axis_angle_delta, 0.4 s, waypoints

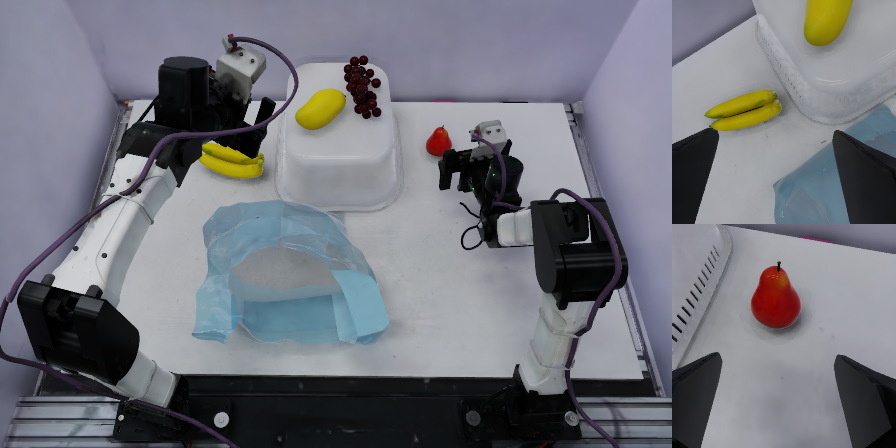R 517 -251 96, 96 20 -22, 20 -98 1, 86. L 439 179 312, 80 -34 -49, -48 -86 -18, 83. Camera -168 12 974, 51 1 -86, 0 -100 -1

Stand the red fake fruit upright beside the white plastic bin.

right position: 0.0 0.0 -0.2; rotation: 0.35 0.91 0.22 0.7; gripper: 8.6
left position: 0.0 0.0 0.0; rotation: 0.98 0.06 0.21 0.3; gripper: 8.4
